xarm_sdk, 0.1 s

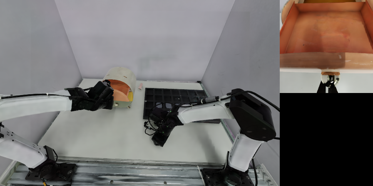R 179 -109 23, 9 14 -99, -85 53 0, 66. L 307 184 191, 76 -5 -64, -10 -99 -4, 7. Camera -174 2 672, 75 1 -66, 2 -100 2
right.set_servo_cartesian([178.9, -108.5, 23.5, 179.7, 9.7, -122.4])
right.set_gripper_position(588)
left.set_servo_cartesian([306.6, 183.6, 191.1, -176.4, -49.7, -8.6])
left.set_gripper_position(58)

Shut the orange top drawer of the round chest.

right.set_gripper_position(594)
left.set_servo_cartesian([347.7, 173.1, 219.3, -179.1, -54.6, -6.5])
